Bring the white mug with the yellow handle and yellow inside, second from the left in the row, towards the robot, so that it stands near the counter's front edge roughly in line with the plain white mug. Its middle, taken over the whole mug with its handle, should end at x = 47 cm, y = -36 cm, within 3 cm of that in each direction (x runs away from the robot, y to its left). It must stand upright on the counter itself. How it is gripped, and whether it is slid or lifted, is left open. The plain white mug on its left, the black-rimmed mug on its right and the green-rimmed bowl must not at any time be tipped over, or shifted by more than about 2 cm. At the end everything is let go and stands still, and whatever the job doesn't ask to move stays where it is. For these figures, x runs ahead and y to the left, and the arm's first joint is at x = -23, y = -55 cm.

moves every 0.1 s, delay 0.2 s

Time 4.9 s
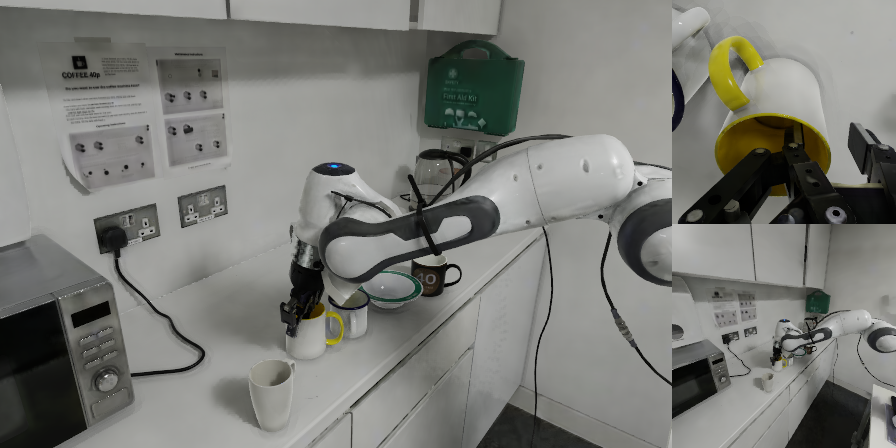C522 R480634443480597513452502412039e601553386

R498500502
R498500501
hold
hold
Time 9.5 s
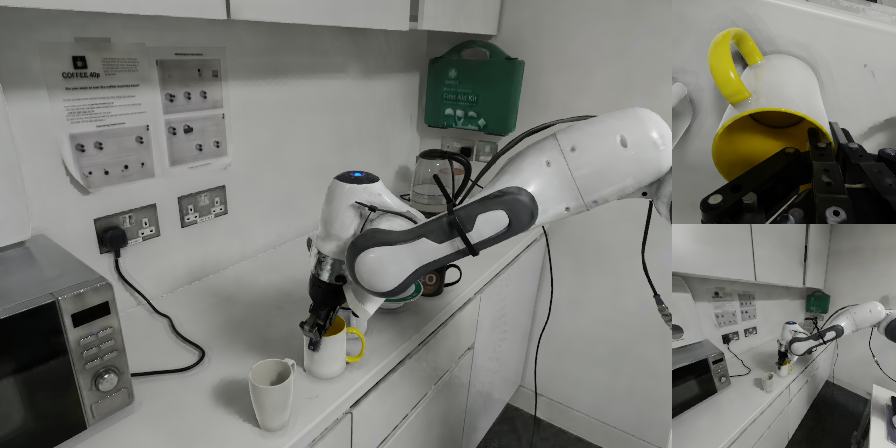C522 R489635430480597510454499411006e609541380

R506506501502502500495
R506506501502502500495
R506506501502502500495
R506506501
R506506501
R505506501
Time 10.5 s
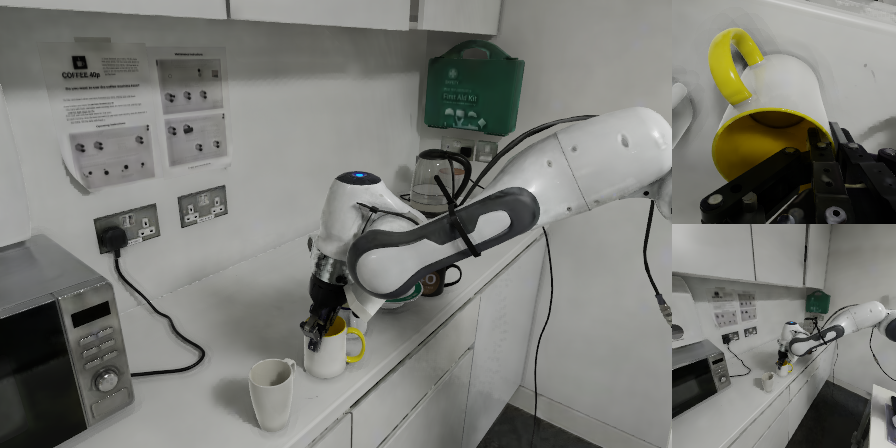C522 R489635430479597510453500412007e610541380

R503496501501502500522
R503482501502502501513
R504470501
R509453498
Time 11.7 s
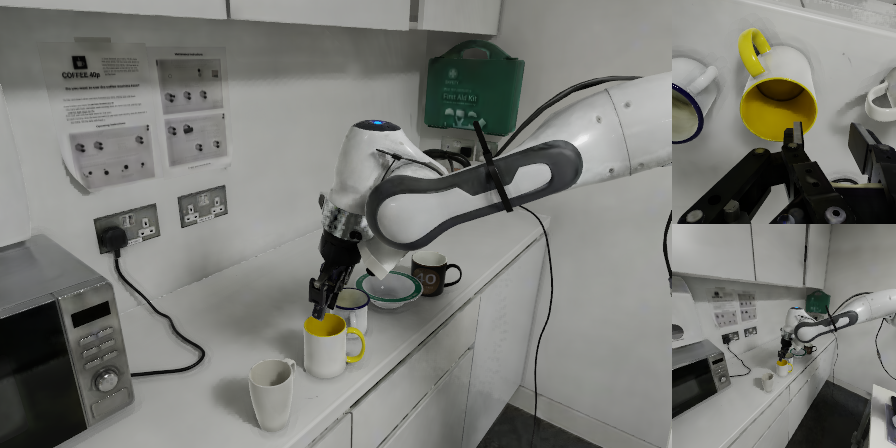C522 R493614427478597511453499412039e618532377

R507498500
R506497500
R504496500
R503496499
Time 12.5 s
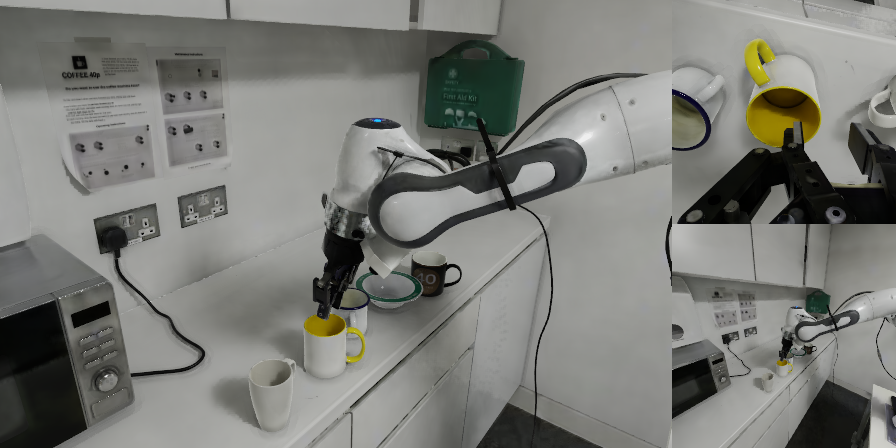C522 R495614427480597512451501413039e619532376

hold
hold
hold
hold
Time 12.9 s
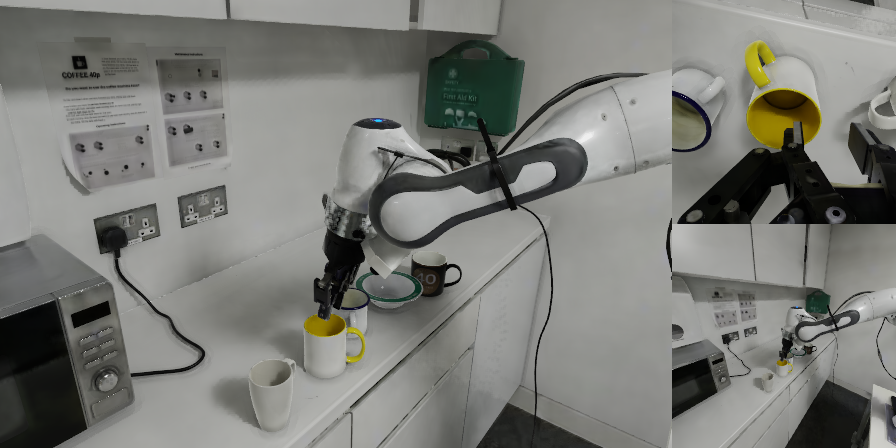C522 R496614427481597512451501413039e619532376

hold
hold
hold
hold
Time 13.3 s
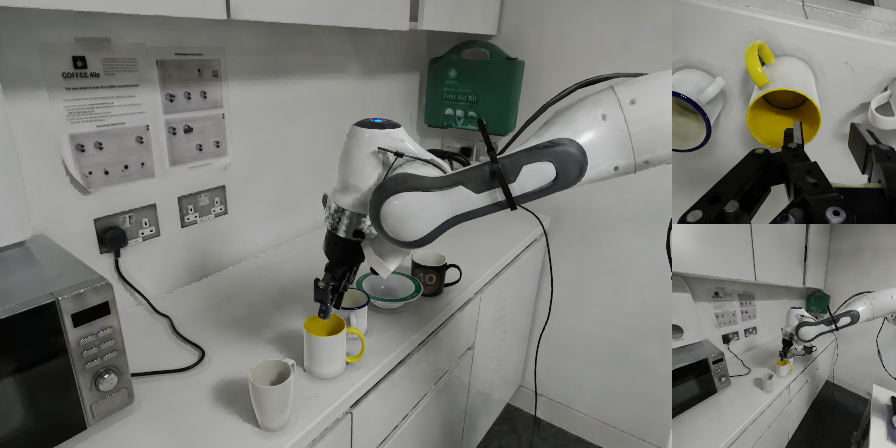C522 R496614427481597512451501413039e619532376

hold
hold
hold
hold
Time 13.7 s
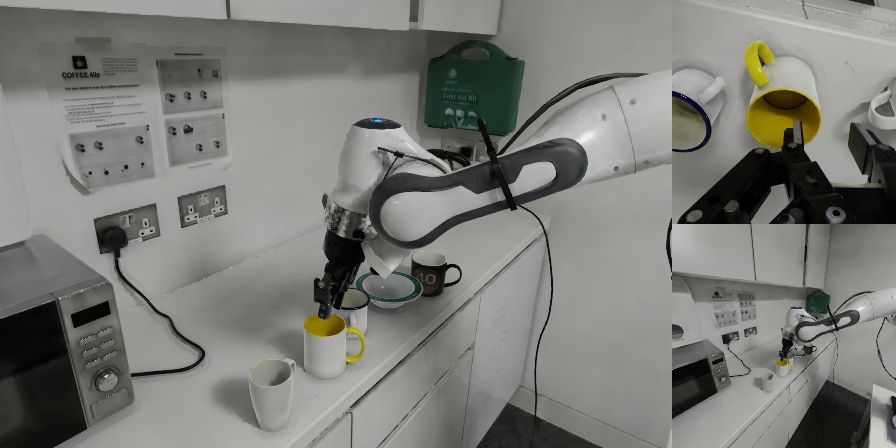C522 R496614427481597512451501413039e619532376

hold
hold
hold
hold
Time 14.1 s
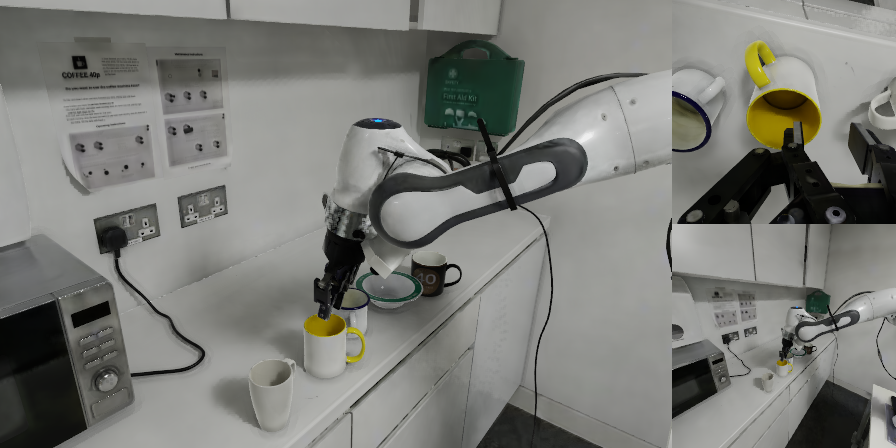C522 R496614427481597512451501413039e619532376

done
